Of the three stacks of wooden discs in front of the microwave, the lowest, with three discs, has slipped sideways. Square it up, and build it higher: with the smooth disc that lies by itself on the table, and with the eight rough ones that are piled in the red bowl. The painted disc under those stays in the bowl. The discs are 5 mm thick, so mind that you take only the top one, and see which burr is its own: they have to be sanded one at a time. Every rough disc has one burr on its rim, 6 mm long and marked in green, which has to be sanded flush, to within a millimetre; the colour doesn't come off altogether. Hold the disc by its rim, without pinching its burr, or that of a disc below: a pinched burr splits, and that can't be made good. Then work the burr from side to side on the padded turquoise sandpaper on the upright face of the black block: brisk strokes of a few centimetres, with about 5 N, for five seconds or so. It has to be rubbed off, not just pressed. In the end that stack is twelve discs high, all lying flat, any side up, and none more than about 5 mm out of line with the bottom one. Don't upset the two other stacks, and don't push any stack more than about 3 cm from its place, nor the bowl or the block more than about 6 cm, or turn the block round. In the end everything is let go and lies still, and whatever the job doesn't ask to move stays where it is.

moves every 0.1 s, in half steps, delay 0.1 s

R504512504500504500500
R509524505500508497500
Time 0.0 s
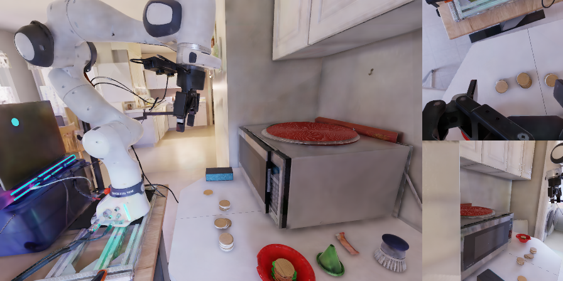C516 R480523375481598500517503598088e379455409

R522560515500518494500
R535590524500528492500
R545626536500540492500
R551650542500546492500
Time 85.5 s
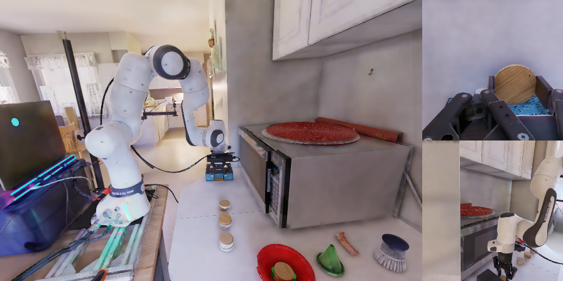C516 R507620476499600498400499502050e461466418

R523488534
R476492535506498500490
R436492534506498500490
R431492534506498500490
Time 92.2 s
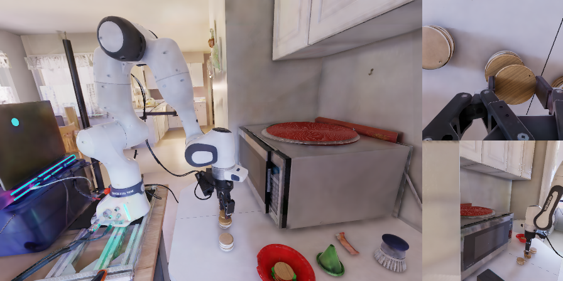C516 R510615398501600501469500595050e444456398

R491510481
R492508485
R495506490
R498502496
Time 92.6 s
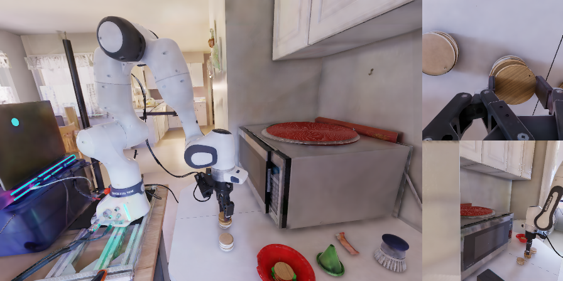C516 R509616396500600500470500596050e445457397

hold
hold
hold
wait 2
R497498500500500500515
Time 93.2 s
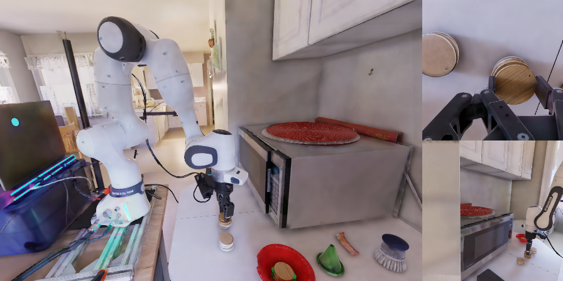C516 R509616396500600500471500596050e445457397

R497498500500500500515
R497498500500500500515
R497498500500500500506
R497486500
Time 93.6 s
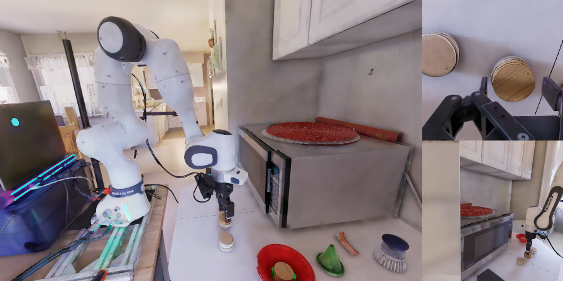C516 R509616396500600500471500596066e445457397

R499474499
R510452474500518500500
R519434447500532500500
R540440401500550500500
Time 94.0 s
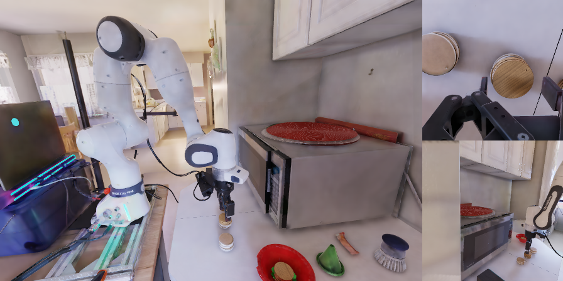C516 R510614395500600501476499597065e444456397

R554456367500562500500
R569476351500570500500
R580494348501576501500
R596508357504576501500
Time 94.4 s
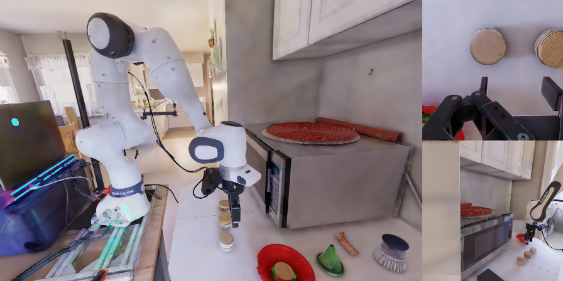C516 R518606376501600498506502600065e441455395

R607518365506578503500
R616522376506574503500
R618524383507572501500
R608528403507562501500
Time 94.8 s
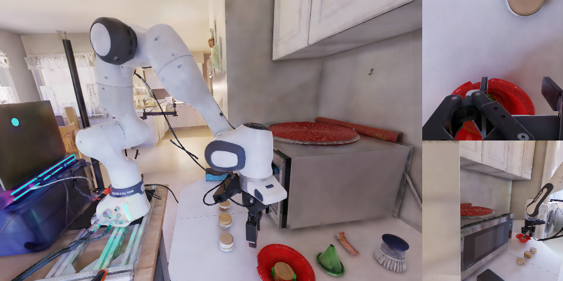C516 R531605355501600497543502590065e449461387

R596532422507554501500
R569536452506538503500
R548538474506524503500
R528530490506514503500
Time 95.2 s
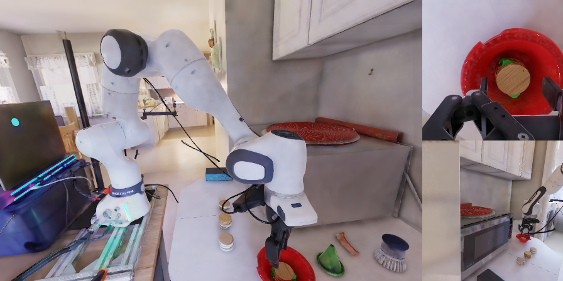C516 R543607343501600498564501577065e457469381

R517520499504508501500
R510512501504504501500
R507506501
R504504501
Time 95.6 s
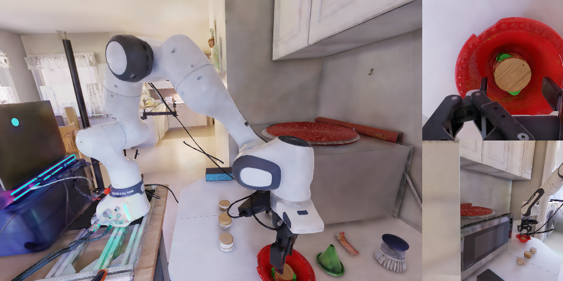C516 R545610342500600499567501575065e460472379

R503504503
R503506503
R501506501
R501504501
